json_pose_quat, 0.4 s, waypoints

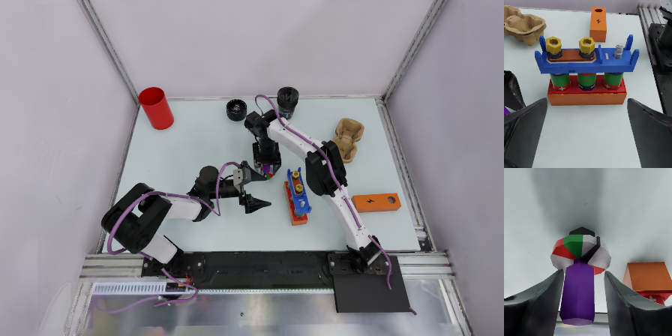R 337 -13 52, -3 -1 -100, 6 -100 1, 46. L 210 0 153, 11 -99 -4, -99 -11 1, 87. Camera -183 30 969, 51 1 -86, 0 -100 -2
{"right": {"position": [0.337, -0.013, 0.052], "rotation": [0.003, 0.999, 0.031, -0.013], "gripper": 0.046}, "left": {"position": [0.210, 0.000, 0.153], "rotation": [0.463, 0.541, -0.479, 0.514], "gripper": 0.087}}

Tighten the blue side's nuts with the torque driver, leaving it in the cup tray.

{"right": {"position": [0.339, -0.011, 0.059], "rotation": [-0.001, 1.000, 0.031, 0.001]}, "left": {"position": [0.210, 0.000, 0.152], "rotation": [0.462, 0.540, -0.480, 0.514], "gripper": 0.088}}
